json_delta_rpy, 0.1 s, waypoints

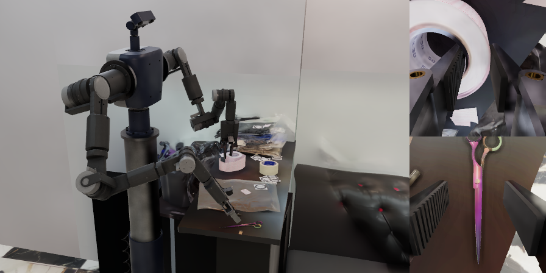R 574 -307 47, 49 29 -82, 51 -86 0, 48. L 382 212 71, -8 13 -99, -87 -50 0, 22. Camera 944 -1676 892, -32 88 -34, 94 34 0

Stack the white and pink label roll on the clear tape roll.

{"right": {"position": {"x": 0.2, "y": -1.0, "z": 0.0}, "rotation": {"roll": -0.2, "pitch": -0.3, "yaw": -0.1}, "grip": 0.68}, "left": {"position": {"x": 3.0, "y": -0.4, "z": 23.4}, "rotation": {"roll": 0.1, "pitch": -0.3, "yaw": -0.3}, "grip": 0.20}}
